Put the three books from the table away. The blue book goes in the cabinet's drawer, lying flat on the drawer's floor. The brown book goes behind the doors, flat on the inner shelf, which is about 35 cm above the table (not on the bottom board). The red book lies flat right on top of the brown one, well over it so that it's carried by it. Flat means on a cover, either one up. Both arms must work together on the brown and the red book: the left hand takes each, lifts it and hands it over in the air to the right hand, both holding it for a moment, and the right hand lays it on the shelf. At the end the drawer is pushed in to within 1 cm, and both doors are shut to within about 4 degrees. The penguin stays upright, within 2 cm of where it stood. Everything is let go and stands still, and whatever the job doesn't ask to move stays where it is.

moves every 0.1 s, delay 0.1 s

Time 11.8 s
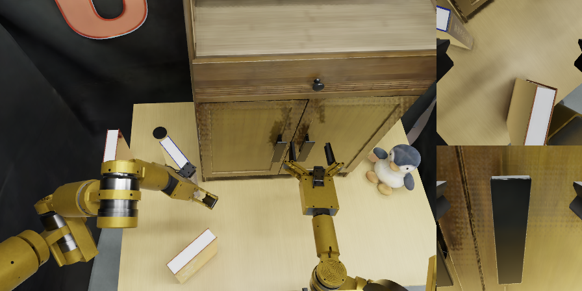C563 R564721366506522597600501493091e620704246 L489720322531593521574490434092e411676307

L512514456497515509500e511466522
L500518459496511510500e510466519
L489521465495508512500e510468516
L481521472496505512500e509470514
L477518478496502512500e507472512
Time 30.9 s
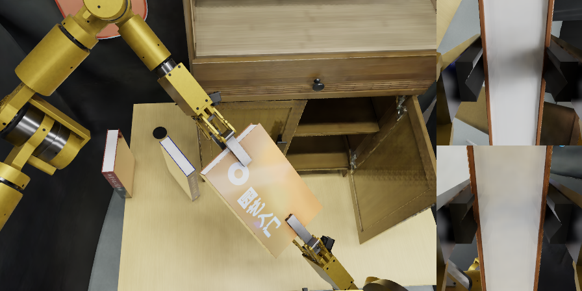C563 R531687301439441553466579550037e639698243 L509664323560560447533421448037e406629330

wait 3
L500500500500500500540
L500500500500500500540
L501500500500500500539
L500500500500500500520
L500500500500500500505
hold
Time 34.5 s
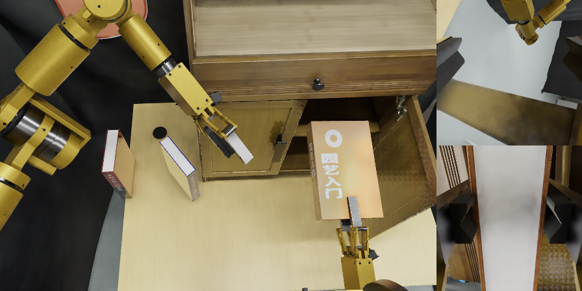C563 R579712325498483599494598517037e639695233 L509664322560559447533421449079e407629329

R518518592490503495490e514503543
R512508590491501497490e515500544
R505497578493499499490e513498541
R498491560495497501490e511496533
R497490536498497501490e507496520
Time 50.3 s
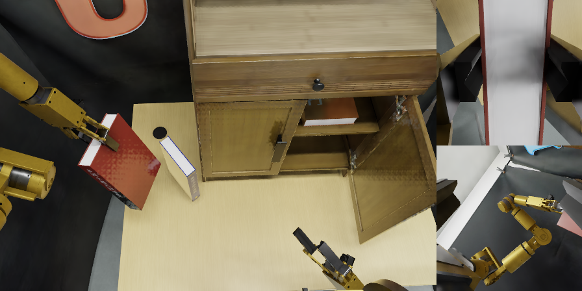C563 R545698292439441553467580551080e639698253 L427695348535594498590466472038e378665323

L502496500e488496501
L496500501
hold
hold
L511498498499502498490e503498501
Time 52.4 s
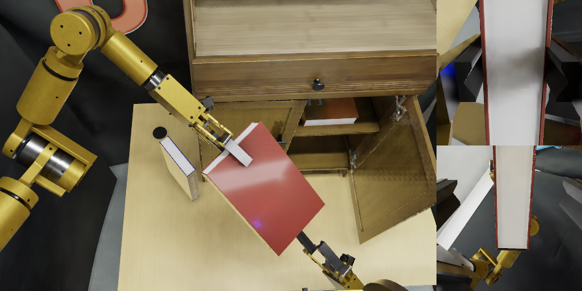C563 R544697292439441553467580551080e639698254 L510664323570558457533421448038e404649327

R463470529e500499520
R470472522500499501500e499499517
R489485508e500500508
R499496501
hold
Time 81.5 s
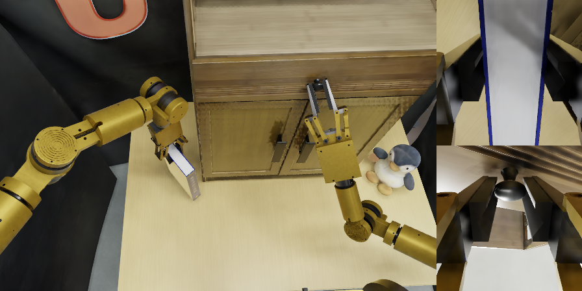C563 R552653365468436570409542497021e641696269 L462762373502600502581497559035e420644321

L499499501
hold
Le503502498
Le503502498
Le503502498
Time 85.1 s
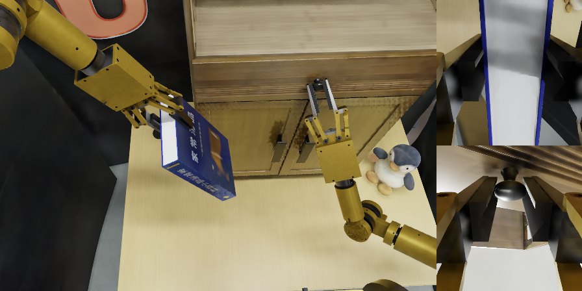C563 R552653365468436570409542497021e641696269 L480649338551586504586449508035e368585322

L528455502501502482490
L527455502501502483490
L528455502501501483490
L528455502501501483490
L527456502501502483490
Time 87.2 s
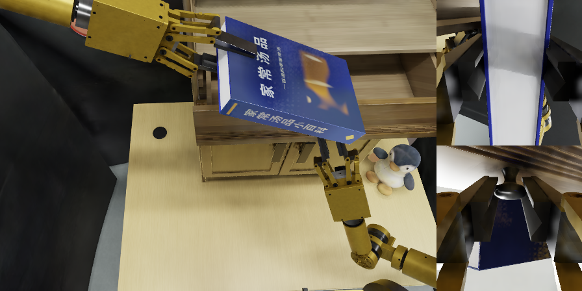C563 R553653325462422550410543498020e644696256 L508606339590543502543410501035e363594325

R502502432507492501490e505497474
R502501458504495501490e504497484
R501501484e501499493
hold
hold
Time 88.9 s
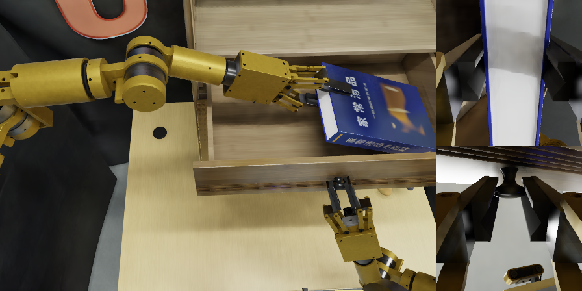C563 R553653305459418539410542495019e646695248 L558641346593536502536407501035e403612330

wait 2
L500500500
L500502500
L500503500
L500503500
L499502500
L499502500
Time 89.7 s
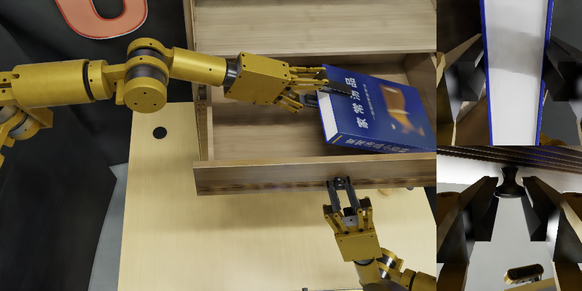C563 R553653305459418539410542495019e646695248 L558642345593536502536407501035e403612330

L500503501
L500503500
L500503500
L500503500
L500502500
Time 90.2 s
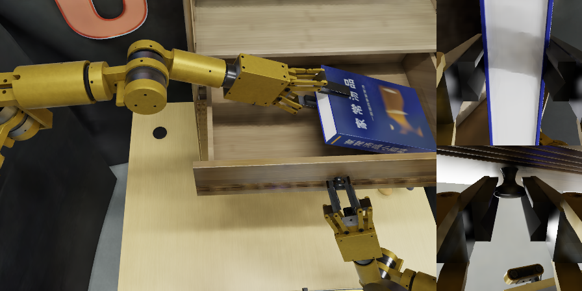C563 R553653305459418539410542495019e646695248 L558643346593536502536407501035e403613330

L500502500
L500502500
L500503500
L500503500
L500503500
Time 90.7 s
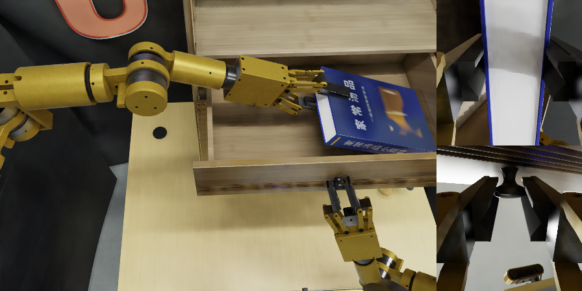C563 R553653305459418540410542495019e646695248 L558644346593536502536407501035e403613330

L500500500
L500500500
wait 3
L497506500500500503514
L494511500500500506513
L495507500500500504512
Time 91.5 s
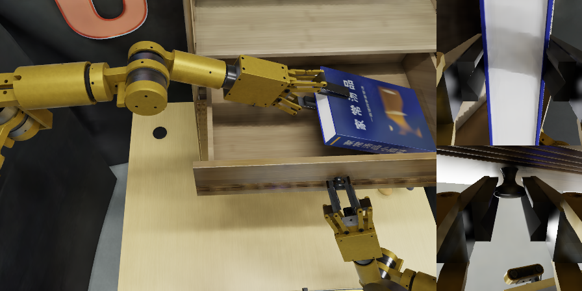C563 R553653305459418540410542495019e646695248 L557646346592540503540408501044e403612330

L496508500500500504514
L495512500500500506511
L498508500501500504508
L499508499500500504512
L497512499500500507511
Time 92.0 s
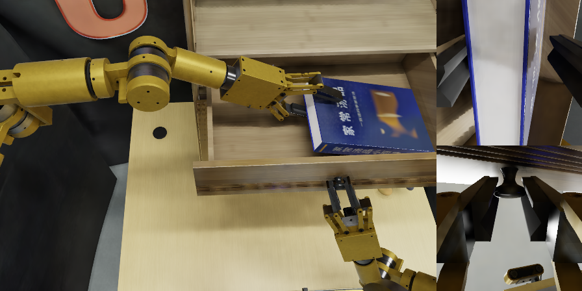C563 R553653305459418540410542495019e646695248 L555651346588547503547412502061e405610329

L498508500500500505508
L500508499500501504513
L500513499500501506511
L501509499500500504508
L496502499
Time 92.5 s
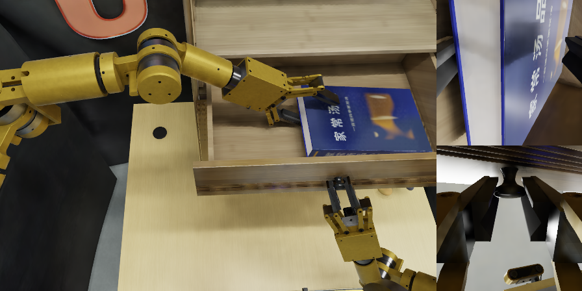C563 R553653305459418540410542495019e646695248 L554656346583555502555417502079e408609327

L488500499
L485500500
L485500502
L486499502
L487500502
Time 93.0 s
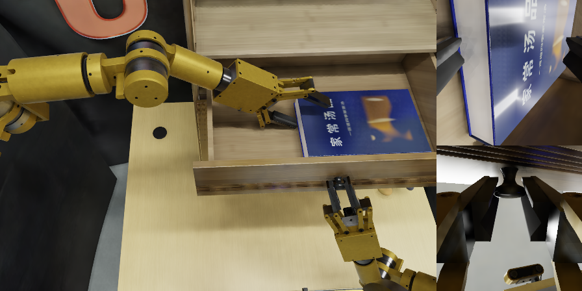C563 R553653305459418540410542495019e646695248 L548656345583555502555417502079e403607329

L484483501
L480465501
L481452502
L483447502
L484445501
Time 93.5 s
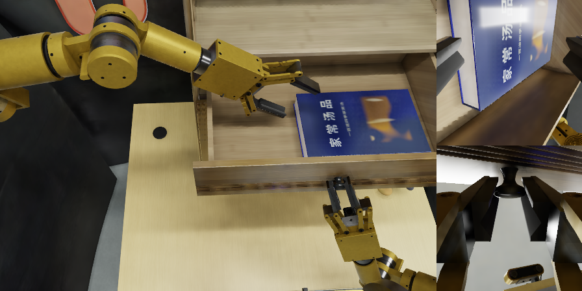C563 R553653305459418540410542495019e646695248 L539639345583556502555417502079e395599328

L484445500
L485444500
L485444501
L491467502
L499490500
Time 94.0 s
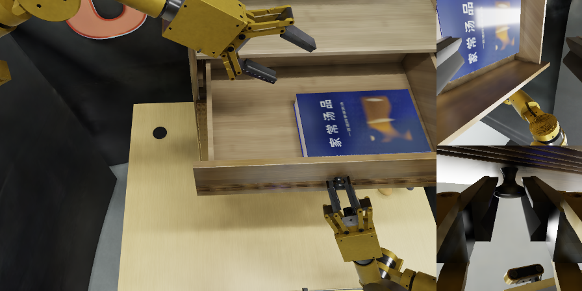C563 R553653305459418540410542495019e646695248 L531614346584555503555416502079e392588324

hold
hold
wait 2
R501500509498500500490e501500504
R501500532496502501490e500500517
R501500558493503501490e499501533
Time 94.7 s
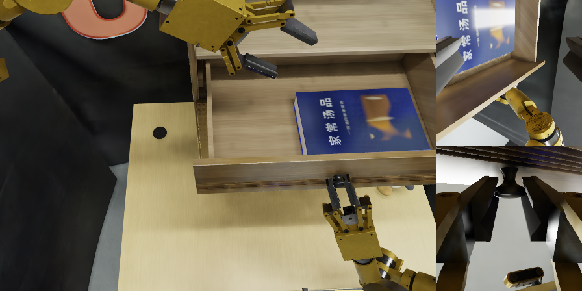C563 R553653311461419543409542496019e646695252 L531612346584555503555416502079e392587324

R499499578491504500490e499498545
R499498588490505499490e499495551
R498497588490504499490e499491552
R498496578491503499490e499488548
R498495560493502499490e500488538
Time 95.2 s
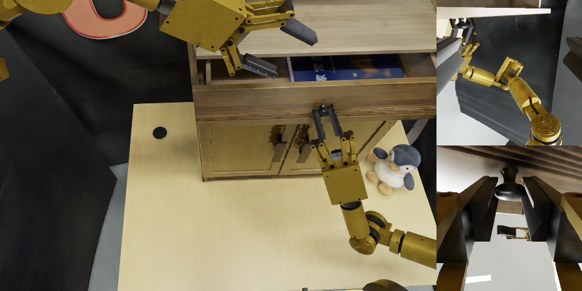C563 R553653356464430562409542495020e645693272 L531612346584555503555416502079e392587324

R499495536496501499490e500491523
R499496513e500496509
R500498502
hold
hold
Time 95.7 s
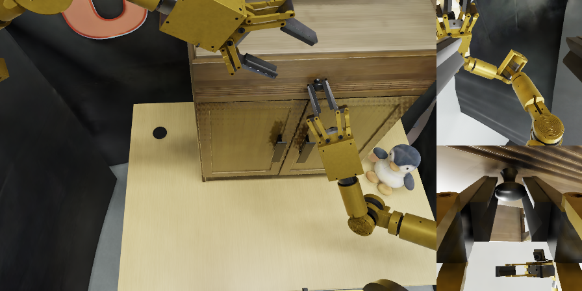C563 R553653365464433565410543494020e645690280 L531612346584555503555416502079e392587324

hold
R500500500500499500531
R500500500500499500531
R500499500501500500527
R500500500500500500509
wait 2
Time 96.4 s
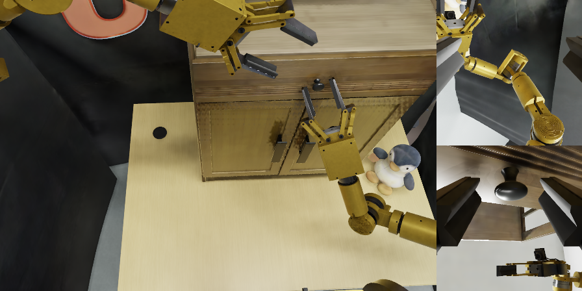C563 R553653365464433565410542494049e646690279 L531612346584555503555416502079e392587324

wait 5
R507515488e500503491
R521541462500501500500e504507474
R523547456e505507470
R509527478e503503484
R501508496
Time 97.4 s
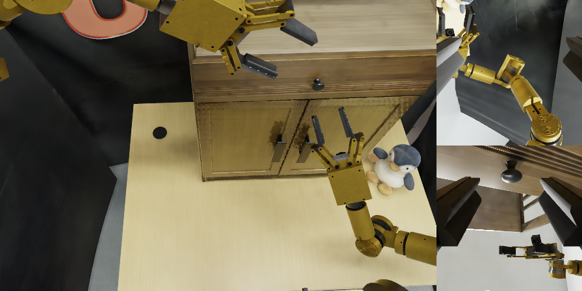C563 R560666352464433565410543495049e647692273 L531612346584555503555416502079e392587324

hold
hold
hold
hold
hold
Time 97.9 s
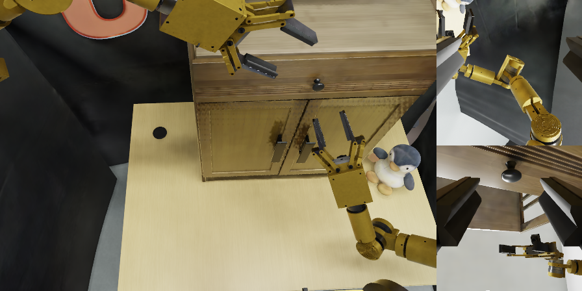C563 R560666352464433565410543495049e647692272 L531612346584555503555416502079e392587324

hold
hold
hold
hold
hold
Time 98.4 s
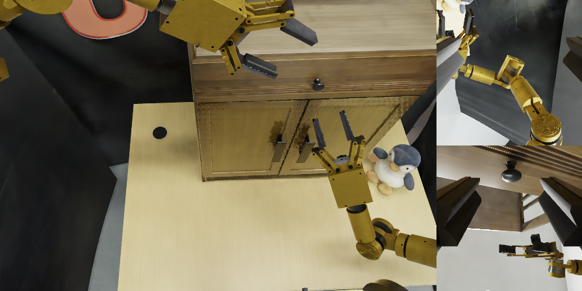C563 R560666352464433565410543495049e647692272 L531612346584555503555416502079e392587324

hold
hold
hold
hold
hold
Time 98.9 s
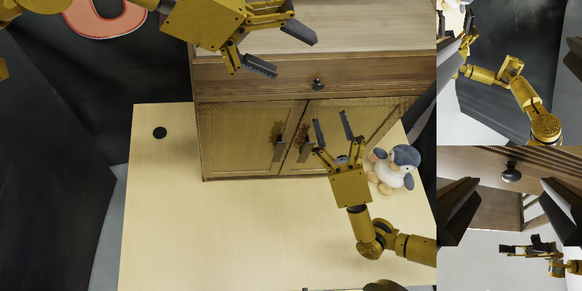C563 R560666352464433565410543495049e647692272 L531612346584555503555416502079e392587324

done
